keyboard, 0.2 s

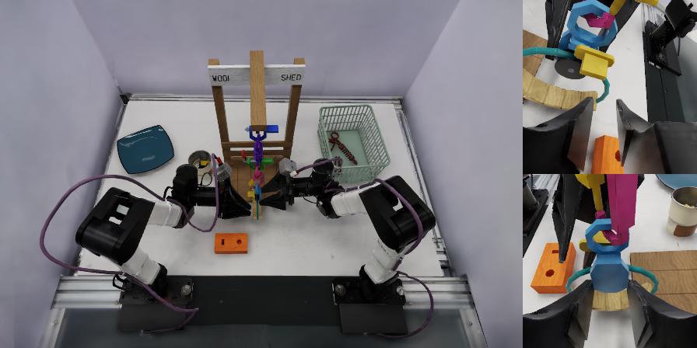R 15 837 421, -100 9 -3, -2 5 100, 33. L -34 841 381, 99 12 2, 8 -53 -85, 23. Camera 956, 1 86 51, 100 -1 0

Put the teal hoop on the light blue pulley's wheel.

R> x33 L> a8 r9 w6 k11 q1 l1
